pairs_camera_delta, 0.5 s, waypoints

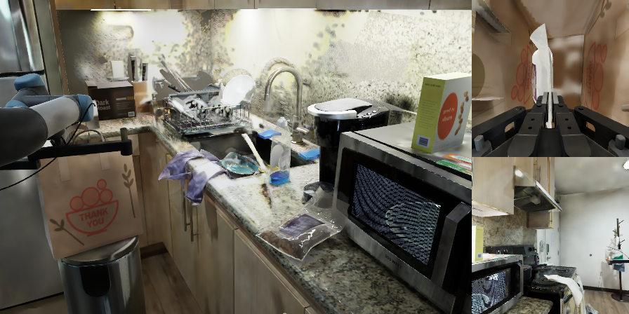R -559 16 1289, 16 82 56, 59 37 -71, 4. Camera 580, 0 -93 -36

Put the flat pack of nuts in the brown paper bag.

position x=+0 y=-1 z=+0 rotation rx=+0.0 ry=+0.5 rz=+0.3 grip=+11
